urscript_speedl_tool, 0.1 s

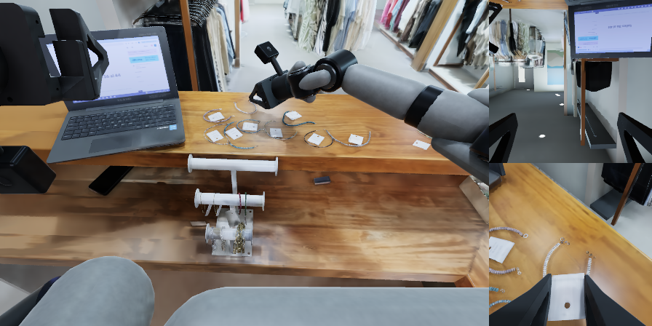R 33 341 592, -59 56 57, 70 1 72, 28. L -195 102 254, 0 37 93, -100 1 -1, 89. Base. Camera 590, 0 71 70, 100 0 0

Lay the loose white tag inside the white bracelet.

speedl(in_tool([-0.026, -0.009, 0.017, 0.02, 0.01, 0.02]), a=5) # right
rq_move(190) # right
speedl(in_tool([0.000, 0.000, 0.000, 0.00, 0.00, 0.00]), a=5) # left
rq_move(3) # left
set_base([0.000, 0.000, 0.00])
